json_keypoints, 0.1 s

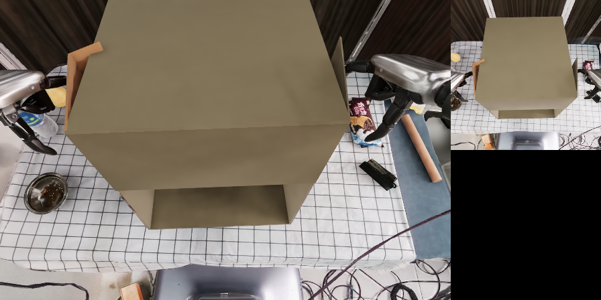R 459 -253 462, -14 58 -80, 96 27 3, 106, tips -18 63 141, -23 159 140, -27 81 82, -41 81 70, -57 80 61. L 449 247 459, -10 -43 -90, 97 -24 0, 103, tips -17 61 142, -10 153 146, 9 80 89, 27 80 84, 43 78 76. Camera 207 -32 882, 40 1 -92, -2 -100 -2
{"right": {"points": [475.5, -322.5, 558.2, 398.4, -269.6, 460.2, 519.4, -235.9, 463.8], "thumb": [-18.0, 62.8, 140.8], "index": [-23.4, 158.7, 140.4], "middle": [-26.8, 80.9, 81.6], "ring": [-41.4, 81.3, 70.3], "little": [-56.6, 80.1, 60.7]}, "left": {"points": [461.8, 298.0, 566.6, 509.0, 232.5, 458.7, 389.9, 261.5, 458.7], "thumb": [-17.1, 60.6, 142.0], "index": [-9.9, 153.0, 146.2], "middle": [9.5, 80.4, 89.4], "ring": [26.7, 80.5, 83.7], "little": [43.5, 77.5, 76.1]}}

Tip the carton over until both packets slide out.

{"right": {"points": [456.4, -310.7, 550.2, 373.2, -260.3, 455.8, 493.3, -222.4, 454.3], "index": [-23.4, 159.0, 140.3]}, "left": {"points": [444.9, 291.1, 556.6, 484.9, 224.3, 446.6, 366.3, 256.3, 452.7], "index": [-10.0, 153.3, 146.1]}}
